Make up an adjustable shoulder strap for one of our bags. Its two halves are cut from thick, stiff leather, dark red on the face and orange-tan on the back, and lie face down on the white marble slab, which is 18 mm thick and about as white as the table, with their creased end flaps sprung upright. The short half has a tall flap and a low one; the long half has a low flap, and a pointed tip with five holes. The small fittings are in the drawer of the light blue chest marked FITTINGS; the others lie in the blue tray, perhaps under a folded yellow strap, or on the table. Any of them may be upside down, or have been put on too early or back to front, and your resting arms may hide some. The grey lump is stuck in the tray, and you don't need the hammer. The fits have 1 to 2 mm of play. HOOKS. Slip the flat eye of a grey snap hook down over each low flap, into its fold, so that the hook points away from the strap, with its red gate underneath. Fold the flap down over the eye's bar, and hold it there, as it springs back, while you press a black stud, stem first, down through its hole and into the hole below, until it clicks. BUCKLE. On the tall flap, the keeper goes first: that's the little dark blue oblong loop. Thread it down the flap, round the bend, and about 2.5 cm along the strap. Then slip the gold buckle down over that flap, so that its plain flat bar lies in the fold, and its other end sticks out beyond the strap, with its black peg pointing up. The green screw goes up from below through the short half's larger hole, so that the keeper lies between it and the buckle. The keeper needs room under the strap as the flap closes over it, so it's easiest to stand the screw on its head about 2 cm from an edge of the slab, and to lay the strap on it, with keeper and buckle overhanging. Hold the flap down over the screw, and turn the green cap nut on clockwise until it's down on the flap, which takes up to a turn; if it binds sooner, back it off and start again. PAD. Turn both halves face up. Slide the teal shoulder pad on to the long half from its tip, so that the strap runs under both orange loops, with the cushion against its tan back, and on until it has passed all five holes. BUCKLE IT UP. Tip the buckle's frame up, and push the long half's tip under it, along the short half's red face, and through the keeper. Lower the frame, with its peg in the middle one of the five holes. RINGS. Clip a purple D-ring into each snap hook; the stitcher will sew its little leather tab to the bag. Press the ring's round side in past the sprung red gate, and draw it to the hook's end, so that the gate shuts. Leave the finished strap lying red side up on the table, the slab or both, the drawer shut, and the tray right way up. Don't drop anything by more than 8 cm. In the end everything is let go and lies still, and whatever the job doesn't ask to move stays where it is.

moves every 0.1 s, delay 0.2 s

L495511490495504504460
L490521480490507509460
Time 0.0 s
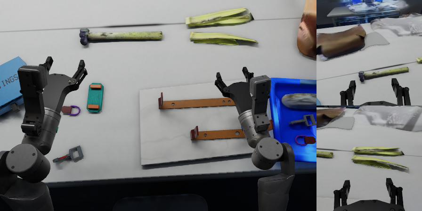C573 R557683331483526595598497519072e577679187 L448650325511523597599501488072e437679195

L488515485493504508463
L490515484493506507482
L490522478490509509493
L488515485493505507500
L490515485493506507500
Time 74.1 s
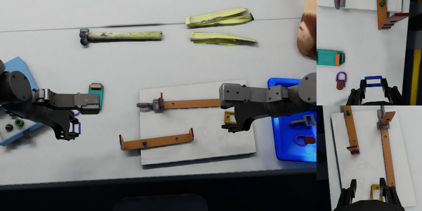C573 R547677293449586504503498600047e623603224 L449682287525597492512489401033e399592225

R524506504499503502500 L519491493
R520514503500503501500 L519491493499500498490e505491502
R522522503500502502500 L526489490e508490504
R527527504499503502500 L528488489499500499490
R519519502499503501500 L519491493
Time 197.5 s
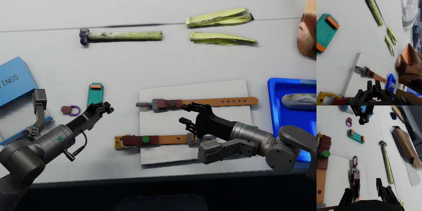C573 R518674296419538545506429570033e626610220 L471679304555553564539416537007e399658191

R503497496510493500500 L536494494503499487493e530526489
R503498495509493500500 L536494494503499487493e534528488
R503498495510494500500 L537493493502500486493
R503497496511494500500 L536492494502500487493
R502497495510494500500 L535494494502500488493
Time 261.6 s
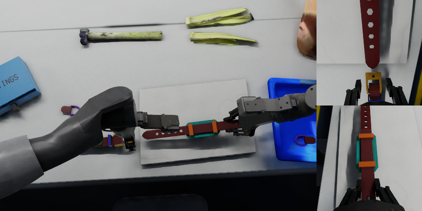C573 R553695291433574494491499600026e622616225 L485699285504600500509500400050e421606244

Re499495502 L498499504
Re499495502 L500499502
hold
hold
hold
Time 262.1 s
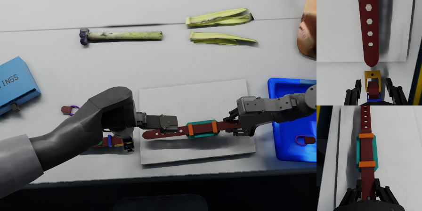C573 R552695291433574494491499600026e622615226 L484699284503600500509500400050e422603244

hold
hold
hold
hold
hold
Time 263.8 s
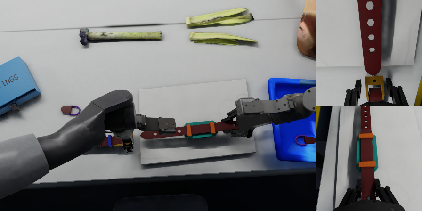C573 R551697290432573494491499600026e622615226 L483707285502600500508500400050e424604245

L500503499499500500474
Re499497503 L500501499499500500483
Re499497503 L500501498500500500489
L500501498500500500489
L500501498499500500489
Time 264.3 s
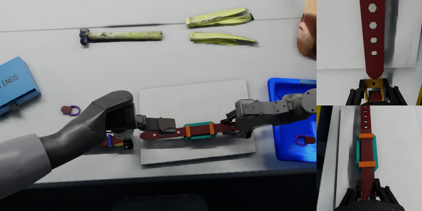C573 R551698290431572494491500600026e622615226 L483708285502600499508499400036e425605245

hold
hold
hold
hold
L501497500501500492490
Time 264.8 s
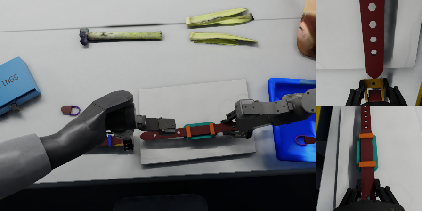C573 R551698290432573494491500600026e622615226 L483708284502600499508499400036e424606245

L502494500502500485490
L499492500502499482490
L500492498501499481490
L499492499501499481490
L498492499501499482490
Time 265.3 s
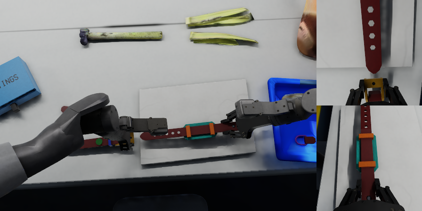C573 R551698290431573494491500600026e621615226 L484706285522597502508500400036e413608239

L498493499501499482490
L498493500501500481490
R497501500 L497494500500500481490
R495501500 L495494500500499482490
R493502499 L494495500501499482490
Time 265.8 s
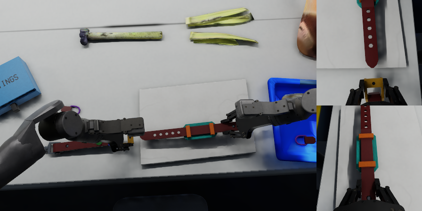C573 R551698290431573494491499600026e621615226 L484702284554584505507501400036e399612228

R494503499 L494495500501499482490
R496502499 L493496501500499482490
R499501499 L493496501500499482490
L495499501500499490490e496513491
L496501501e498508495
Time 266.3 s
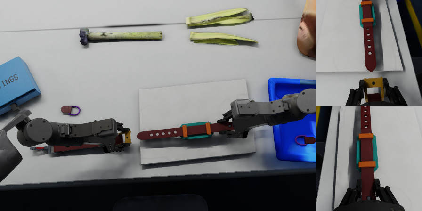C573 R548698290431573495491499600026e621615227 L482698284579561507508501400036e393618220

hold
hold
hold
hold
R495502500
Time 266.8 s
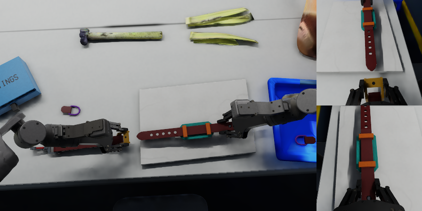C573 R548698290431573494491499600026e620615227 L481698284582557507508501400036e392621218

R490503500499499500490
R486503500
R486502500
R486500500
R485498499
R486498500
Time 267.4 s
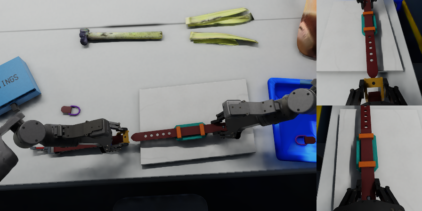C573 R543700289432573493491501600026e619616229 L481698284582557507508501400036e392621218

R486497500
R486498500
R486499500
R488500501501500499490
R488501500
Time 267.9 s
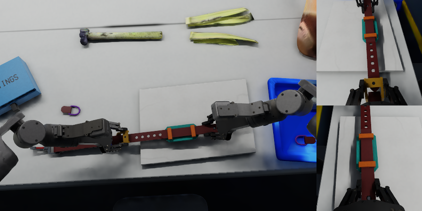C573 R537699289432573493491501600026e618616231 L481698284582557507508501400036e392621218

R488501500
R488501500
R488501500
R487501499
R492500500
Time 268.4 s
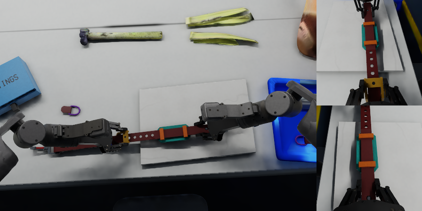C573 R531700288432573494491500600026e616617232 L481698284582557507508501400036e392621218

R493500500
R493500500
R492500500
R492500500
R492501500
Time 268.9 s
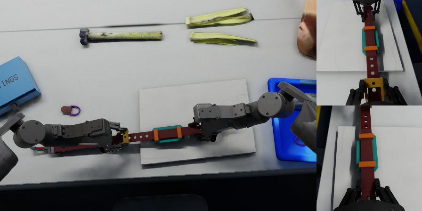C573 R527700288432573494491500600026e615617234 L481698284582557507508501400036e392621218

R492501500
R494501500
R497500500e500505499
Re500505498
hold
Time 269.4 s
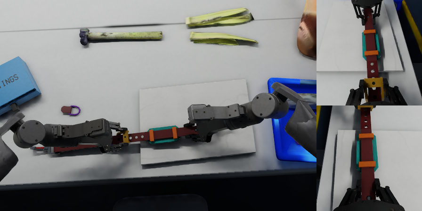C573 R523701288432573494491500600026e613618235 L481698284582557507508501400036e392621218

hold
hold
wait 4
L503502500500500507490
L505504500500500515490
L509501499500501516490
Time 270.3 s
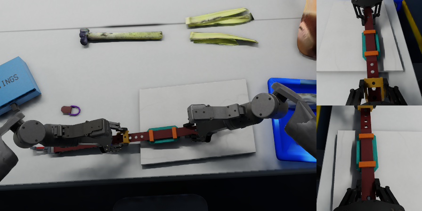C573 R523701288432573494491500600026e614619234 L481699284580559507509500400036e392621218

L508500499500501514490
L506502499500501514490
L506503499500501515490
L505504499500501515490
L505504499499502515490
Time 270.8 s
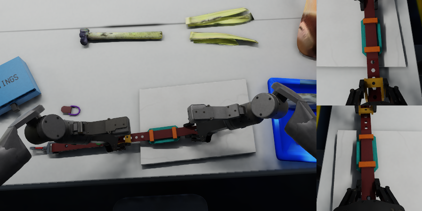C573 R523701288432573494491500600026e614619234 L482701285561579507510501400036e395616223

L504502499500502509490
L503500499500501503490
L502499499
L502499499
L502500499e499504499
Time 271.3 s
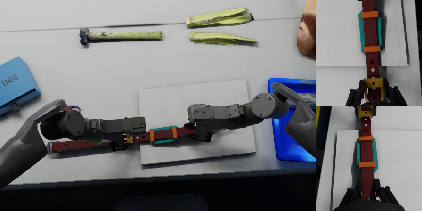C573 R524701288432573494491500600026e614619234 L483703285548588505508501400036e400613229

L502500499e499504499
L502500499
L502499499
hold
hold
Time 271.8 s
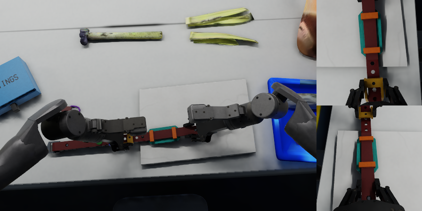C573 R523701288432573494491500600026e614619234 L484702284548588505508501400036e400614229

L499500500500500500514
L499500500500500500514
L500500500500500500511
L500501499
L499501499
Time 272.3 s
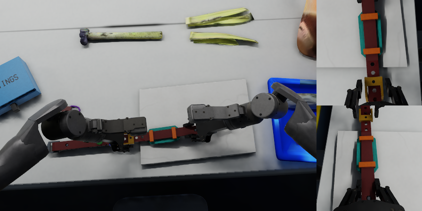C573 R523701288432573494491500600026e614619234 L484702285548588505508501400048e400614229

hold
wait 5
R500504500500500502490 L497494500
R501507500500500503490 L494489500
R501509500499500503490 L494487501
R499505500 L497491501
